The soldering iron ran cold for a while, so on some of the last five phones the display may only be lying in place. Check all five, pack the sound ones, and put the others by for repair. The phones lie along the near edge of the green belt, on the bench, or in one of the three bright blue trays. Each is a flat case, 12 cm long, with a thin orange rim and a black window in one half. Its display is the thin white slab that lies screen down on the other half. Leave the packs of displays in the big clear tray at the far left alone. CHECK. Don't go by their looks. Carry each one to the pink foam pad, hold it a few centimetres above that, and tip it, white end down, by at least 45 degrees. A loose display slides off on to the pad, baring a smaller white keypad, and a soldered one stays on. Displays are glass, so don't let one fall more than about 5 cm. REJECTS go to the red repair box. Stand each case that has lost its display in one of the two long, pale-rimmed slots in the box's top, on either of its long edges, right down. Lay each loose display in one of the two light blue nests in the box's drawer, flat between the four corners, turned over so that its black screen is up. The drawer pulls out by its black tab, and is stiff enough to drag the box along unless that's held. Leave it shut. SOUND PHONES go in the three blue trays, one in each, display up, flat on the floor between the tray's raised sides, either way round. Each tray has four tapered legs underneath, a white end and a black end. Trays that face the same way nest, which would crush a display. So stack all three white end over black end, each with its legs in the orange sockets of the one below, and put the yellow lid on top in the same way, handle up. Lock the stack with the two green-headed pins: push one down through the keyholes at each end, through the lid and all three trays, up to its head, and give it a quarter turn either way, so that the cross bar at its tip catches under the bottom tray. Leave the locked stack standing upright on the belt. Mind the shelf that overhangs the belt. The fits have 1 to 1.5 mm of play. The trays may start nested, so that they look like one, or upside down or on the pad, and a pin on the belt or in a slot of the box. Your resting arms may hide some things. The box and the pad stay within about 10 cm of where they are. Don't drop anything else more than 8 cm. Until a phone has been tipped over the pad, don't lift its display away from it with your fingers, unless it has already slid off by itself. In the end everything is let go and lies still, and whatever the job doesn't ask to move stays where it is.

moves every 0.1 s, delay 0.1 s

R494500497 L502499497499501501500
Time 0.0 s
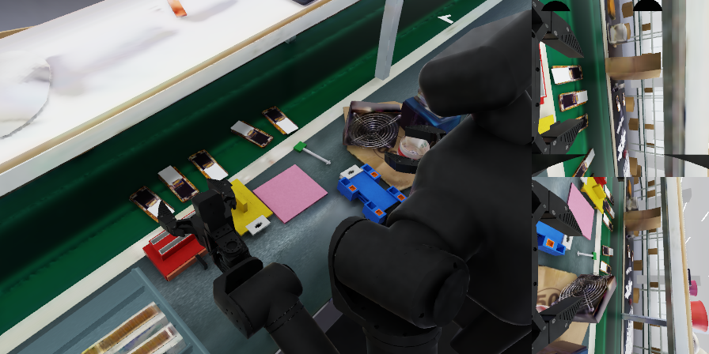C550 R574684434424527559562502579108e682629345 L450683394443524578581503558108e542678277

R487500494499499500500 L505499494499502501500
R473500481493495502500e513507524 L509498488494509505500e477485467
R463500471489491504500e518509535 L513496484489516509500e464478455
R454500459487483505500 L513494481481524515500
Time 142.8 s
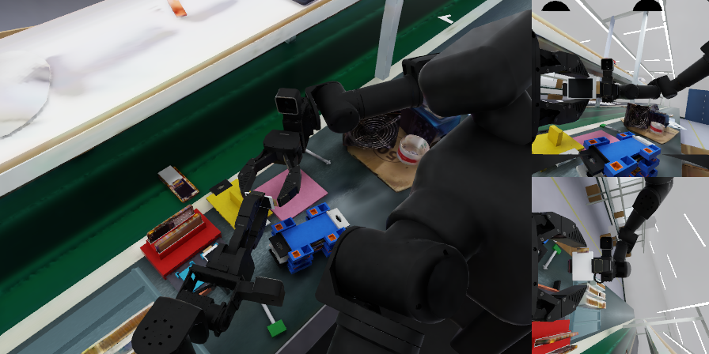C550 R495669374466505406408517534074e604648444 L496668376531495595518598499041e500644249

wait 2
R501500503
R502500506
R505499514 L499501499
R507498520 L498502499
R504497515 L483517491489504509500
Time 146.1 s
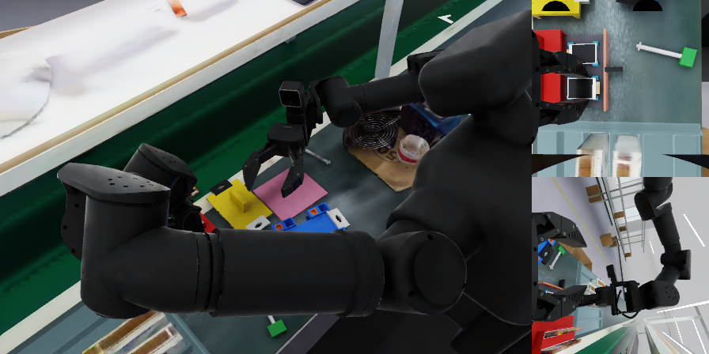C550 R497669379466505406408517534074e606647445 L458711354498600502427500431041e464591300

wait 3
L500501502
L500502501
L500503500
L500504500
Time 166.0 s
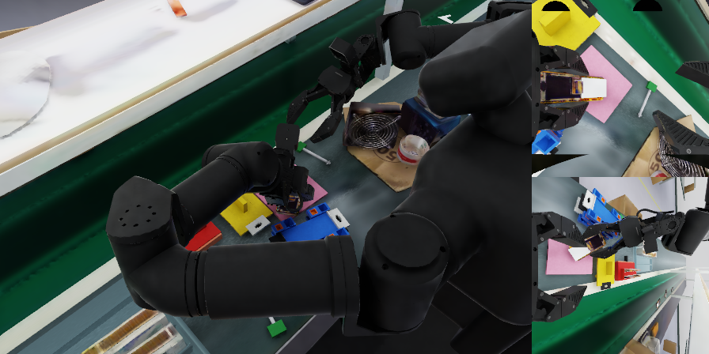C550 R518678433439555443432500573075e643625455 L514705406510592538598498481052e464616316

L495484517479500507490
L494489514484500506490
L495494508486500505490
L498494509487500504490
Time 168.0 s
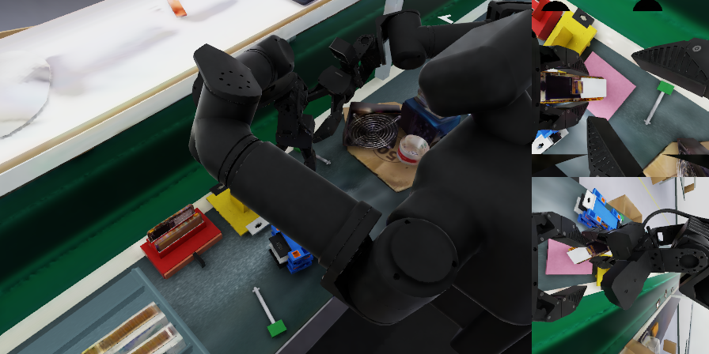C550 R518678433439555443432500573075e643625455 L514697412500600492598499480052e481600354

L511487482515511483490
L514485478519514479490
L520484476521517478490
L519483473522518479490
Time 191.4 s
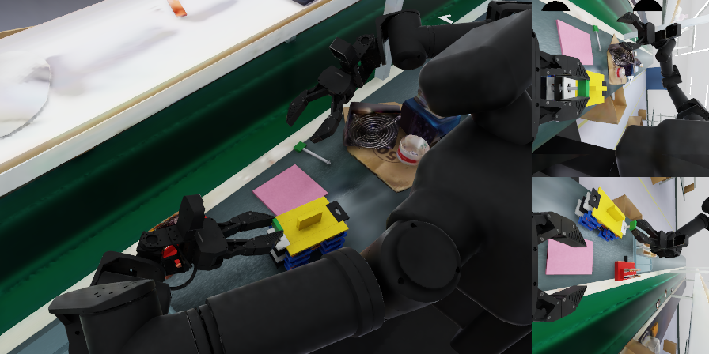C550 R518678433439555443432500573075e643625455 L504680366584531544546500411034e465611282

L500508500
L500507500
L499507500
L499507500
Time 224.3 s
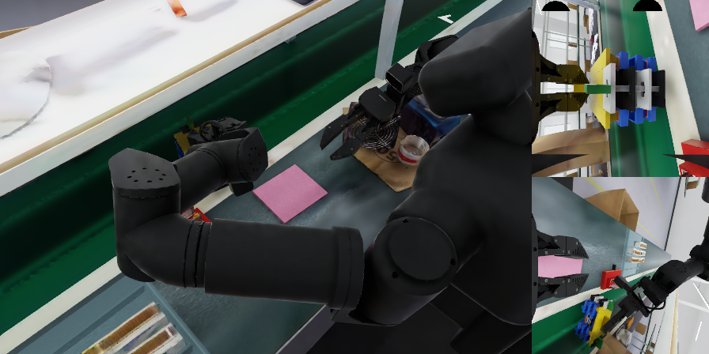C550 R533674414425543449437478574029e665617446 L453681439453549574416500446012e463608320

L469502526502485501490
L481500517502493501490
L491499508
L497495505
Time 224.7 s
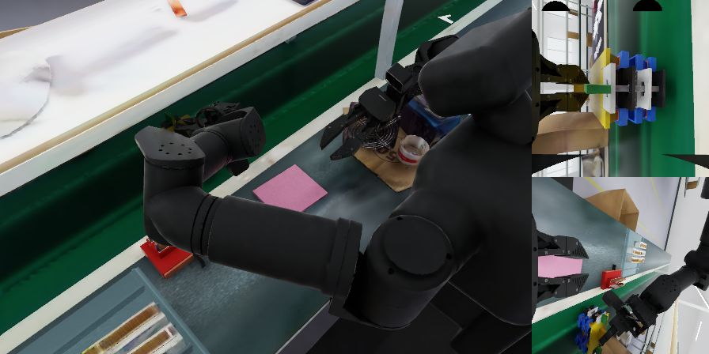C550 R533674414425543449437478574029e665617446 L443684447440548564427499431012e467612333

L500494504
L500494504
L500494504
L500493504
L500495503
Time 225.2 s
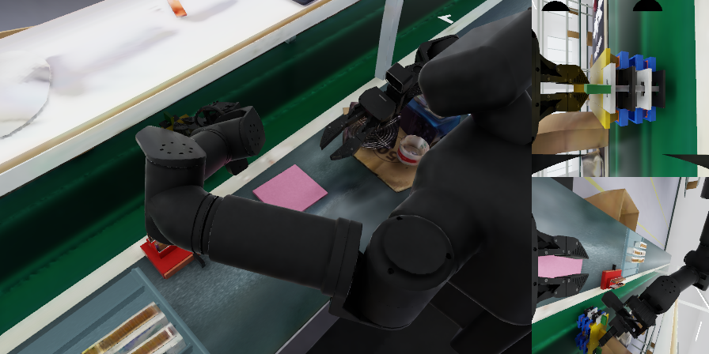C550 R533674414425543449437478574029e665617446 L442684448439548564427500431012e468612334

L499496502
L499497502
L499497501
hold
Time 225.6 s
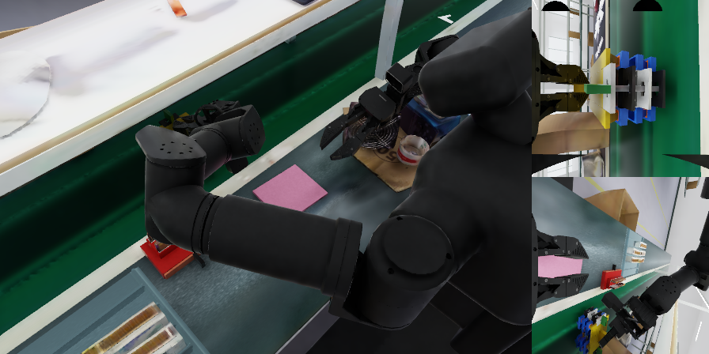C550 R533674414425543449437478574029e665617446 L442683448439547564427500431012e468612334

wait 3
L500503500
L500506500
L500509499
L501511499
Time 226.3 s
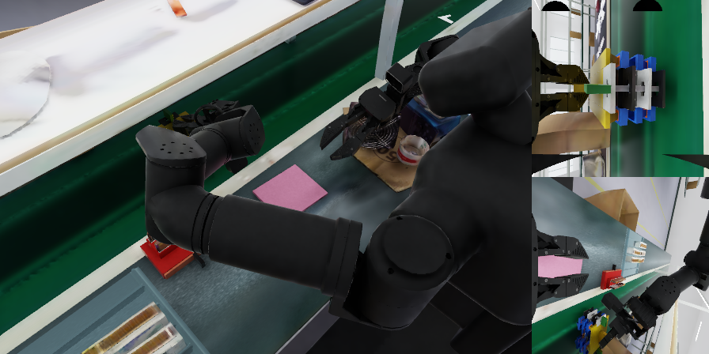C550 R533674414425543449437478574029e665617446 L442683449439546564427500431012e468612334

L500511499
L500510498
L500509498
L500509498
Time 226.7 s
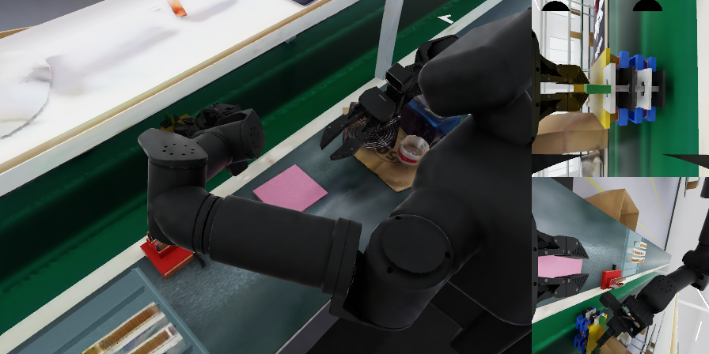C550 R533674414425543449437478574029e665617446 L442685449439546564427500431012e468614334

L500507499
L501507498
L501506498
L501506497
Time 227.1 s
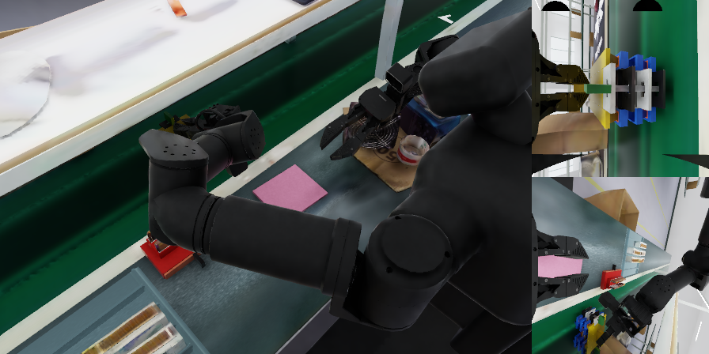C550 R533674414425543449437478574029e665617446 L442686449439546565427501431012e468614335

L501506497
L501506497
L501505498
L501505498
L501504498
L501504498499500499525
L501504498499500499525
L500504498499500500522
L500502499500500500509
hold
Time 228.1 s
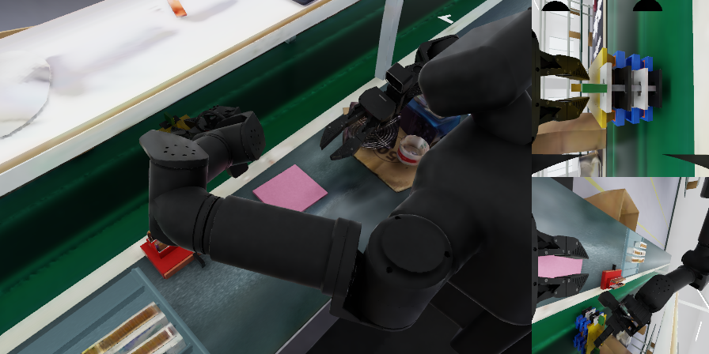C550 R533674414425543449437478574029e665617446 L442687449439547564427500431035e468615335

hold
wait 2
L502497498
L504495495
L509491489
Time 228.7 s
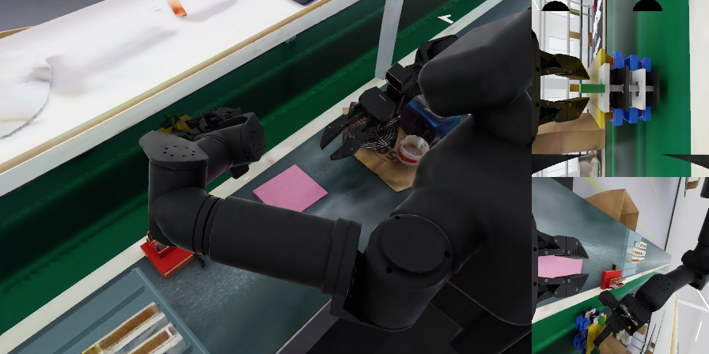C550 R533674414425543449437478574029e665617446 L443687448440547564427501431036e468614334

L514487485
L519484480
L522482477
L521483479
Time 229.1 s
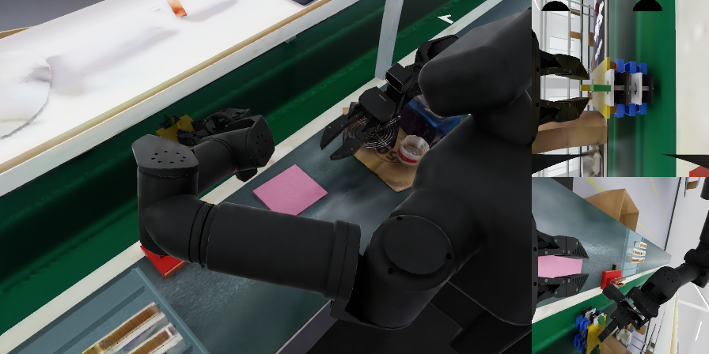C550 R533674414425543449437478574029e665617446 L449682441439547564428500431036e466612329

L519485482
L513490487
L508493492
L503497496
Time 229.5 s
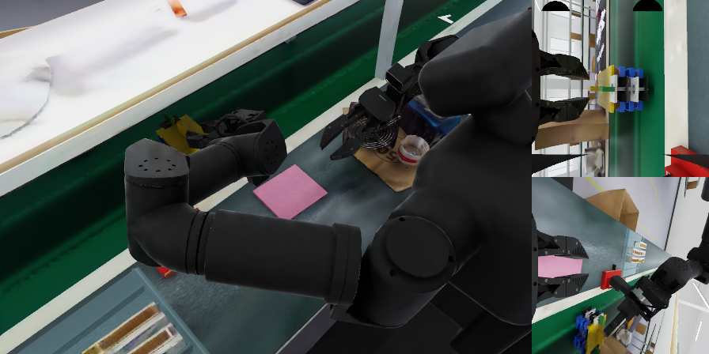C550 R533674414425543449437478574029e665617446 L455677435440547564427501431036e464610324

L500498498
hold
hold
hold
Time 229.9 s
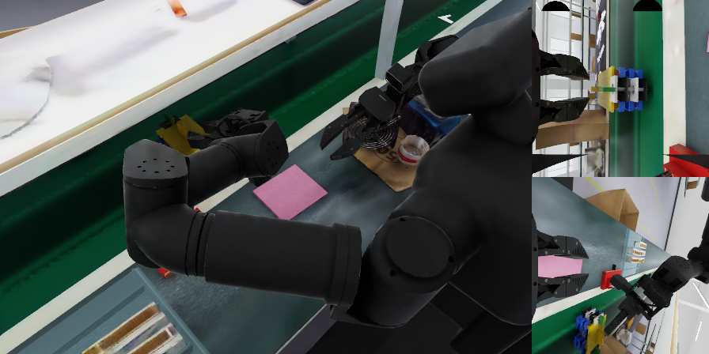C550 R533674414425543449437478574029e665617446 L456677434440547565427501432036e464609323

hold
hold
hold
hold
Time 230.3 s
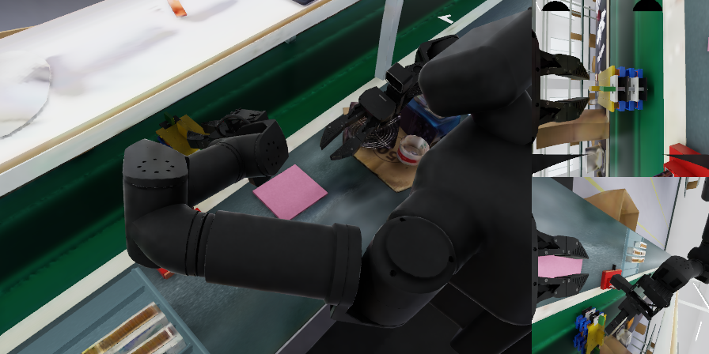C550 R533674414425543449437478574029e665617446 L456676434440547564427501431036e464609323

hold
hold
hold
hold
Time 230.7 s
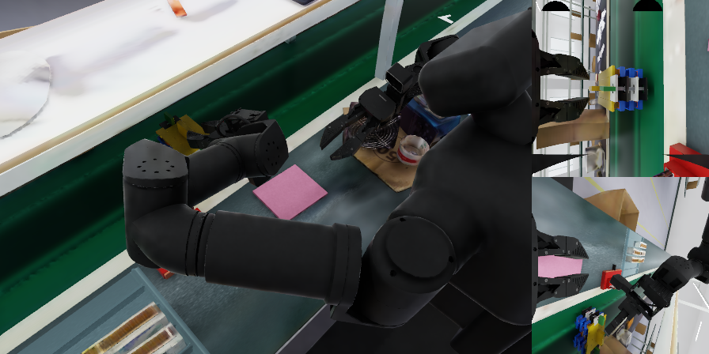C550 R533674414425543449437478574029e665617446 L456676434439547564427501431036e464609323

hold
hold
hold
hold
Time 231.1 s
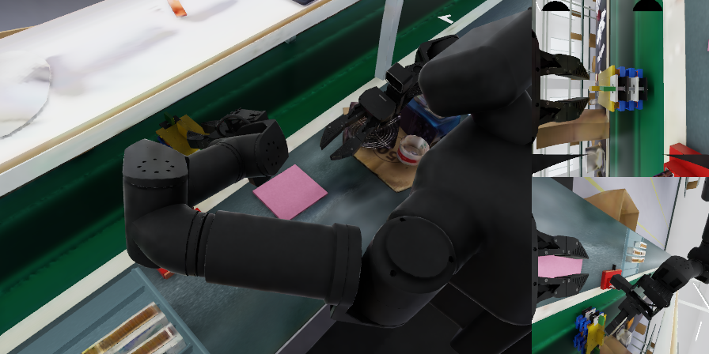C550 R533674414425543449437478574029e665617446 L456676434439547564427501431036e464609323

done
